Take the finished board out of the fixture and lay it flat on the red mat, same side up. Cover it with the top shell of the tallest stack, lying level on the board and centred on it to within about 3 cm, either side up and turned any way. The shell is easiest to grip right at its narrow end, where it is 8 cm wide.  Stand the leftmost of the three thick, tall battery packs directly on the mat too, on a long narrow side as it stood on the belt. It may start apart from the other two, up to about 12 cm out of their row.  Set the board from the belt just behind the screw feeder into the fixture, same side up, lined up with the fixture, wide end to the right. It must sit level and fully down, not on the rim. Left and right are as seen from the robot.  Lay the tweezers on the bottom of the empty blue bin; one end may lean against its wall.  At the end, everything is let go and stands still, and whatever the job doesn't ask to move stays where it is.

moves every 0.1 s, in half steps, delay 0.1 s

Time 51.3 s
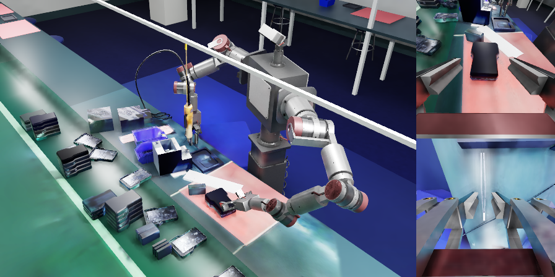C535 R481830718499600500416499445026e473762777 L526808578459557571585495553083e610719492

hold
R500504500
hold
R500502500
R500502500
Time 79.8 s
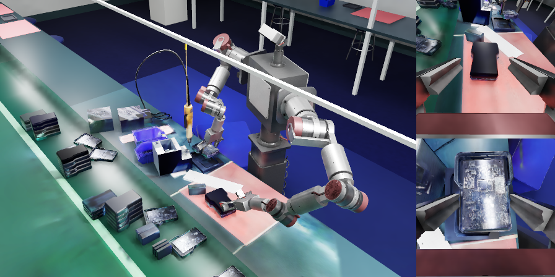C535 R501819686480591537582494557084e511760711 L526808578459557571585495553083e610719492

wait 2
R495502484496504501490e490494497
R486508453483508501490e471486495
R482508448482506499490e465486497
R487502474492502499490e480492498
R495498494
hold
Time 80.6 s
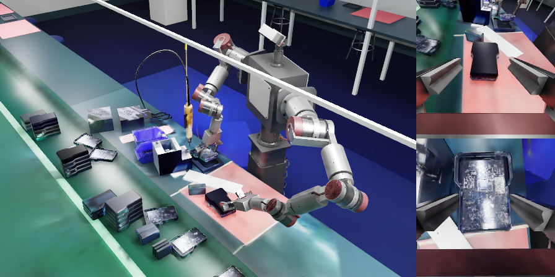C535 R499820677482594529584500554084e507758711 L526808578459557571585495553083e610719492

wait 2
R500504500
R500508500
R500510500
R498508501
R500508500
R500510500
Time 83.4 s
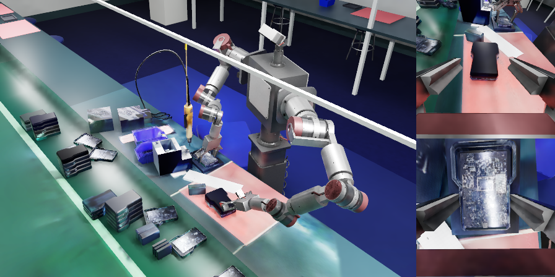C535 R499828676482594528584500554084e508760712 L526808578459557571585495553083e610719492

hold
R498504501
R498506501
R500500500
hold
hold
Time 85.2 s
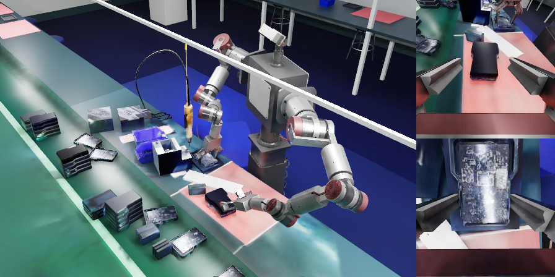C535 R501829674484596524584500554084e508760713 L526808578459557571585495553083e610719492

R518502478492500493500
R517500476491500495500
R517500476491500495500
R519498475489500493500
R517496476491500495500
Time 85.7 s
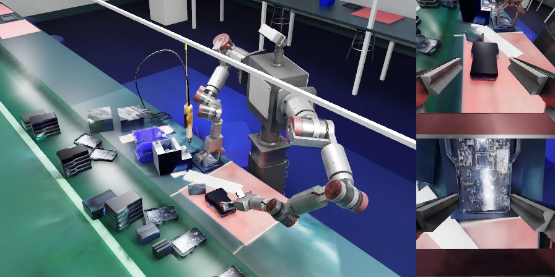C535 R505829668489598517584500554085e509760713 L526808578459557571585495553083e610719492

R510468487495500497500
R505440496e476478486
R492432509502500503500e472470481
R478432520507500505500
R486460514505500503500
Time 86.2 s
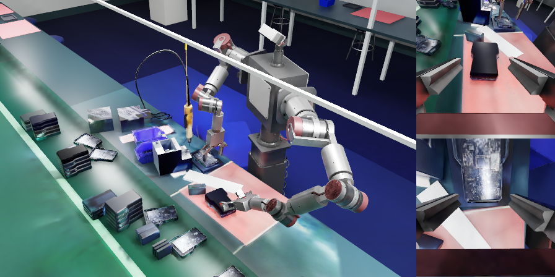C535 R507818667491598515584499554084e506757711 L526808578459557571585495553083e610719492

R494488502
hold
hold
hold
hold
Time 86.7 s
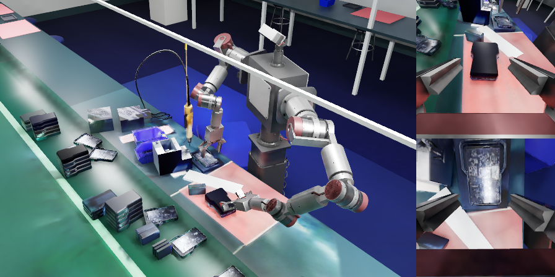C535 R505815668489598517584500554084e505755709 L526808578459557571585495553083e610719492

hold
hold
hold
hold
hold
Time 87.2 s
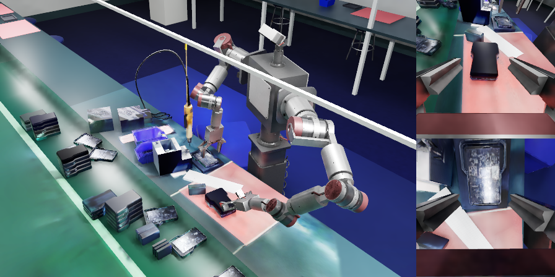C535 R505815668489598517584500554084e505755709 L526808578459557571585495553083e610719492

hold
hold
hold
hold
hold
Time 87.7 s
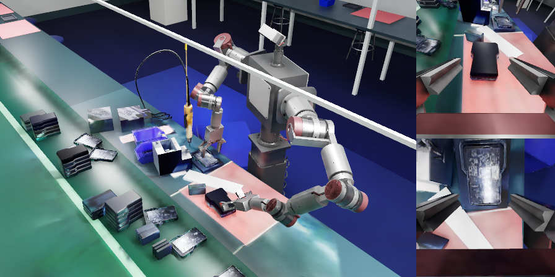C535 R505815668489598517584500554084e505755709 L526808578459557571585495553083e610719492

done
